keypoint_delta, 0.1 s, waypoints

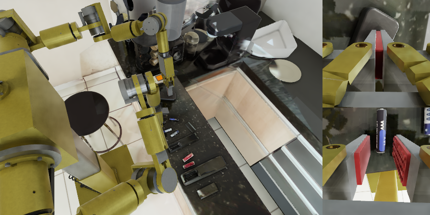R -16 788 407, 5 99 11, 23 10 -97, 24. L 45 779 575, 15 91 -38, 35 -41 -84, 0. Camera 811, 0 85 53, 100 0 0

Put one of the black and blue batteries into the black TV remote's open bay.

R501503498500500503500501503 L501499499498502502498501502
